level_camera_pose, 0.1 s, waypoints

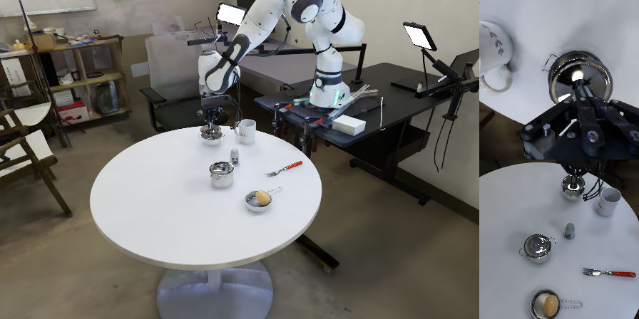R -137 715 1414, -2 100 2, -93 -1 -38, 2. Camera 799, 0 54 84, 100 0 0
R466679603498600502407499462002

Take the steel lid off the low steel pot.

R467678603500600500407500463000
